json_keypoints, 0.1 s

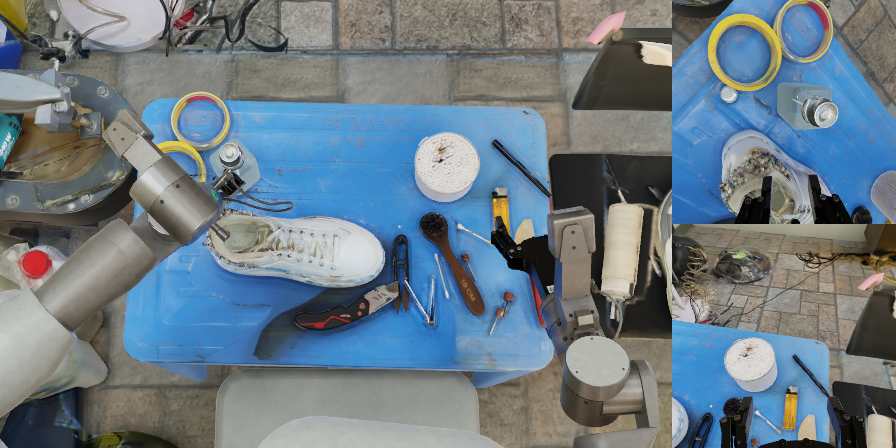R 373 -232 209, 83 12 -55, 15 -99 0, 70. L 419 174 154, 31 -10 -95, 68 -68 29, 34. Camera 104 20 1281, 24 0 -97, 0 -100 0
{"right": {"points": [274.0, -246.2, 274.5, 366.7, -187.2, 208.5, 379.9, -276.5, 208.9]}, "left": {"points": [381.7, 185.1, 266.9, 437.3, 155.5, 161.3, 401.0, 191.8, 145.7]}}

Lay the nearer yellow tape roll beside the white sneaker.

{"left": {"points": [382.3, 202.9, 261.1, 438.7, 167.9, 157.6, 412.8, 212.3, 142.4]}}
